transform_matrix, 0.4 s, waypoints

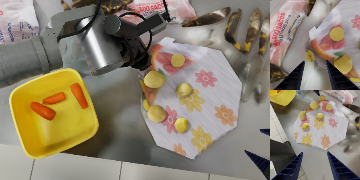R 285 -293 173, 35 57 -74, 85 -53 0, 61. L 509 -6 86, 35 -35 -87, -77 -63 -5, 55. Camera 207 -21 838, 24 3 -97, 13 -99 0
right matrix: 0.394 0.848 0.354 0.285 0.632 -0.529 0.566 -0.293 0.668 0.001 -0.744 0.173; gripper: 0.061
left matrix: 0.535 -0.771 0.346 0.509 -0.689 -0.635 -0.350 -0.006 0.489 -0.051 -0.871 0.086; gripper: 0.055

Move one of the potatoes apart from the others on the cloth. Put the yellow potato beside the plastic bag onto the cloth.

right matrix: 0.395 0.848 0.354 0.285 0.631 -0.531 0.566 -0.293 0.668 0.000 -0.744 0.173; gripper: 0.062
left matrix: 0.535 -0.766 0.357 0.529 -0.682 -0.641 -0.352 0.086 0.498 -0.055 -0.865 0.180; gripper: 0.056
